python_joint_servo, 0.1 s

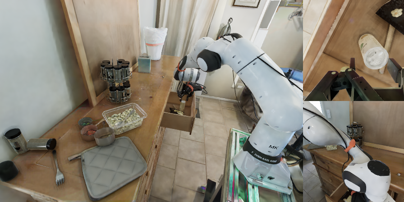R joints -20 58 -32 -90 43 138 -24, 469 -502 -153, 3 0 -100, 73 69 2, 56. Camera 234 599 505, 38 -76 -53, -88 -47 5
arm.servo_j([-0.343, 1.014, -0.563, -1.576, 0.750, 2.404, -0.419])
arm.gripper.move(0.056)

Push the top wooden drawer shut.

arm.servo_j([-0.320, 0.791, -0.584, -1.795, 0.785, 2.415, -0.528])
